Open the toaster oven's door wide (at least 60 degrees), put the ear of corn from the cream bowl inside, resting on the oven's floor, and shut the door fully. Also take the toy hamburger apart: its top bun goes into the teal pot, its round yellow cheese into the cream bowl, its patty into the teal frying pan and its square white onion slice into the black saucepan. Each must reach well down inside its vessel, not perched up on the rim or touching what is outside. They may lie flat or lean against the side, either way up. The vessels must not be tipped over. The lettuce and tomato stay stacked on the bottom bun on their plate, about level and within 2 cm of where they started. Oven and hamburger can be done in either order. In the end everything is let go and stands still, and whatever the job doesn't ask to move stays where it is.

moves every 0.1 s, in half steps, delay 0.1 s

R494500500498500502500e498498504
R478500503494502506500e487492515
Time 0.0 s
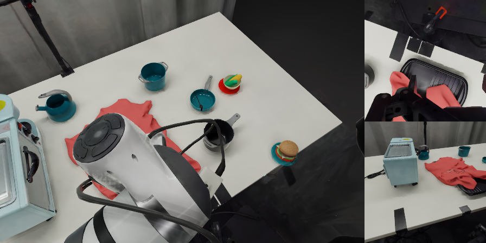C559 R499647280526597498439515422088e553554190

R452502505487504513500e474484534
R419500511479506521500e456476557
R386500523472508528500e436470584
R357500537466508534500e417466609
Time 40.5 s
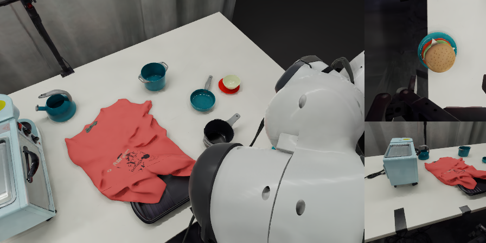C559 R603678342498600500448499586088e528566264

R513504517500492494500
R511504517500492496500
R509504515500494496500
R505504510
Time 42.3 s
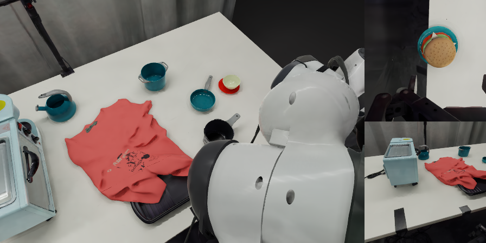C559 R605680345500600499445501583088e528568267

R506578506480502507500
R510588507480502505500
R506594504482502505500
R504602504482502505500
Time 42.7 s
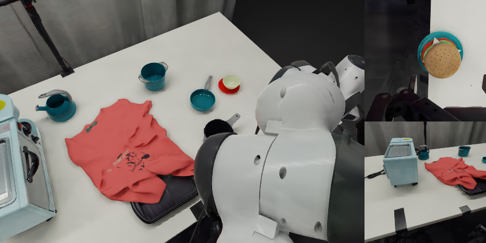C559 R605691345496600491445505584088e530575274

R504582502484500505500
R504568500488500503500
R502556498492500501500
R500536498
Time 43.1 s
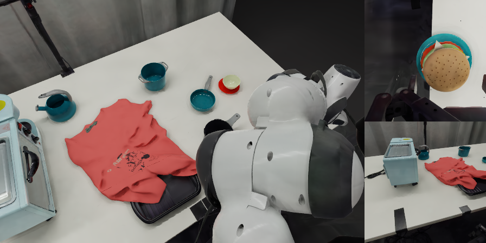C559 R605703345495599485446510583088e531583280

R500522500
R502512502
R502506502
R502506502
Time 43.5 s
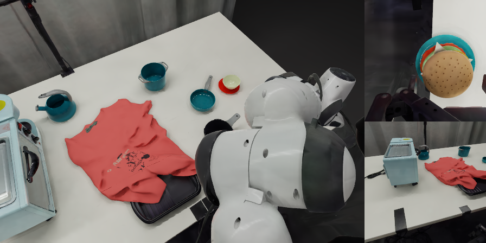C559 R605706345495599484445511583088e531585282

R502506500
R502508500498500502461
R502506498498500502461
R500504498498500502464
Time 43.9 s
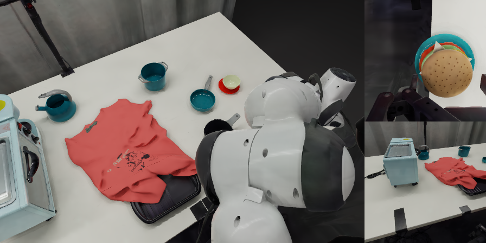C559 R605707345495599484446511583084e531585282

R500500498500500500475
R500498498500500500484
R500500498500500500487
R500500498500500500487
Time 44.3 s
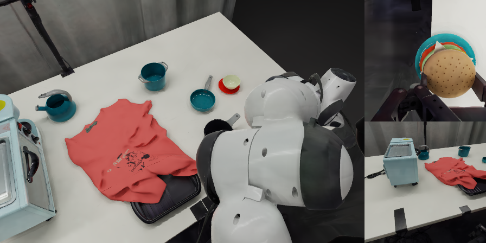C559 R605707345494598484445510583062e531586283

R500500498500500500487
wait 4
R500472500
R502446502
R500398500
R494360498
R488380495
R484416493
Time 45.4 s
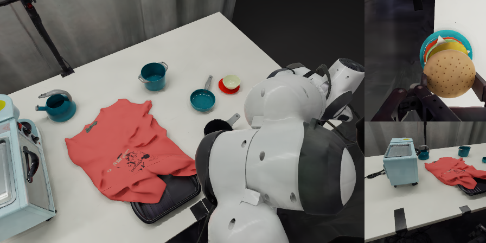C559 R607696346495598484445511583062e531584281

R485456491
R489482487
R491494487
R490498493
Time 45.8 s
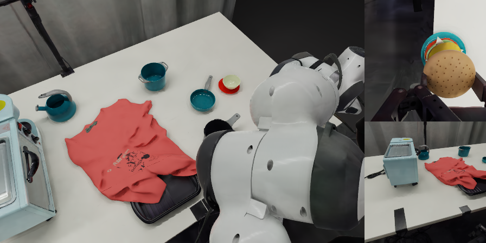C559 R606688345494598484445510583062e530579277

R492498497
R496496502
R500498504
R502498506
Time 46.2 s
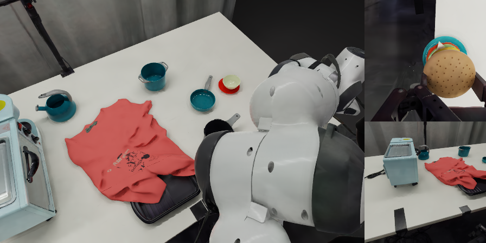C559 R604688344494598483445511583062e530578277

R504500504
R506502504
R506504502
R506504502
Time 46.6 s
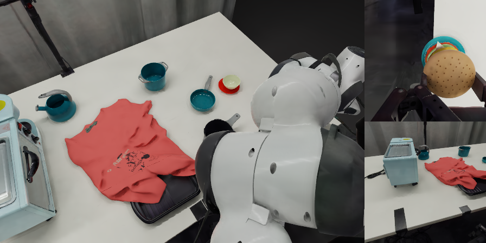C559 R604688345494598483445511583062e530577276

R504502502
R504502502
hold
hold
hold
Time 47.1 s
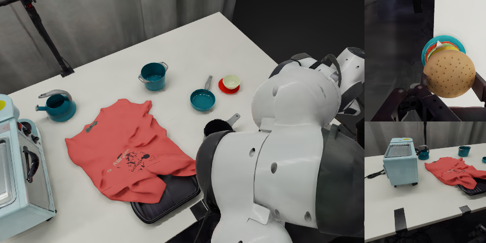C559 R605688345494598484446510583062e530577276

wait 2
R495500522502494498490e496506506
R471502576509478493490e483518513
R430504654519456485490e466536524
R369508732529430480490e445560537
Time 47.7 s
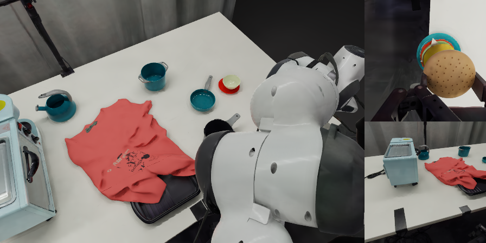C559 R603688350496599487442508581062e529578277

R390512687521442481490e450556535
R335522720525428480490e433580544
R273530750535412478490e423600549
R319530697529428484490e439588542
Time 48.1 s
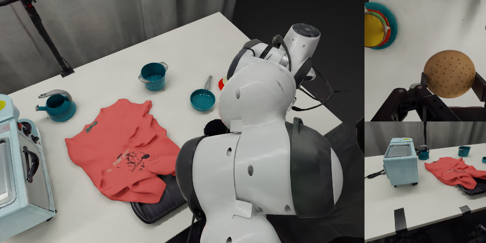C559 R584686377505600501423503564062e524581279

R244534708535420484490e427604539
R327534637523444489490e450582533
R249530654533430490490e442598530
R323528605522448493490e458578523
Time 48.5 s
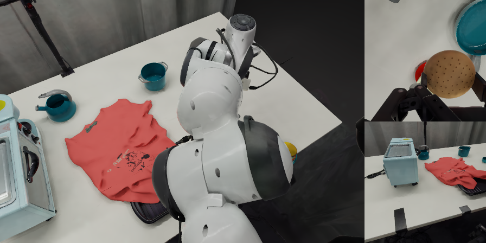C559 R544687410507597524404500528062e514592282

R242524613530434496490e445594520
R315528576522450495490e459578517
R253524576530442498490e449590515
R227524562532440500490e447596511
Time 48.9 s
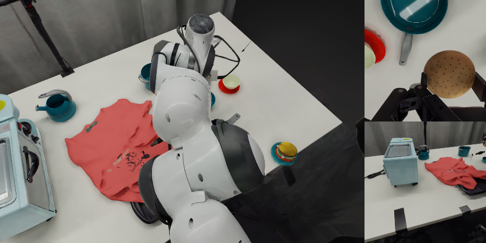C559 R510685425499592539400498502062e507600284

R289528544524452500490e459582509
R308530528522458499490e461580507
R369532517516468497490e474568506
R419534513510478497490e484556507
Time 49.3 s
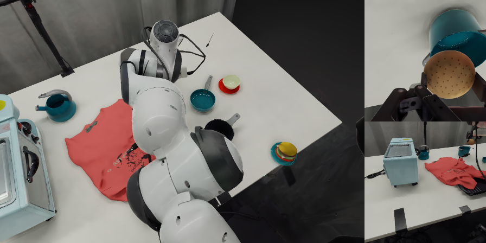C559 R476683431487585550402497480062e501607284

R457538507504486496490
R482540503502490496490
R490542499500490496490
R492544497500492496490
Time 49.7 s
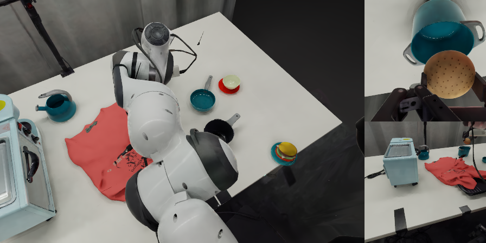C559 R470682433484583553403498475062e500610284

R492544497498492496490
R492538497498494496490
R494526500500496496490
R498510502
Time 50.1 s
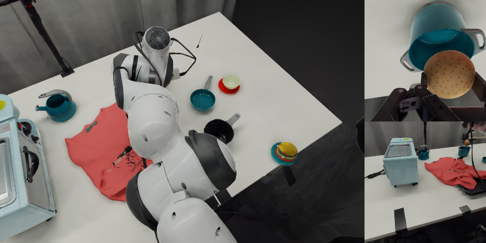C559 R469687432483584552404498473062e500612285

hold
R500492500
R500494496
R498498494
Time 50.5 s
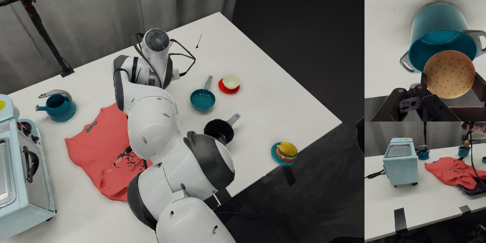C559 R469688433484583553404500472062e499614285

R500500494
R502502494
R504502494
R504502494
R504502494
R502500494
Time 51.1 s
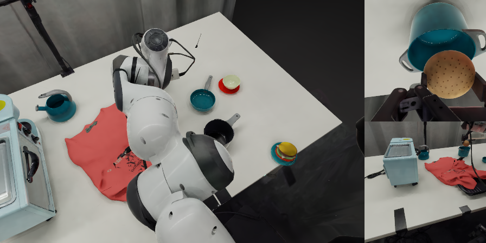C559 R468687433484583553404500472062e499614285

R502498496
R500498496
R500496496
R498496496
R499522510504500502490
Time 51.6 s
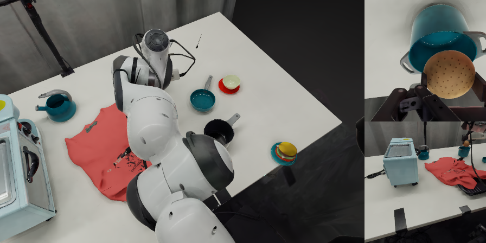C559 R469688433484584553404500472062e499614285

R500550524510500503490
R500550524510498503490
R496572528508498501490
R492584534506496500490
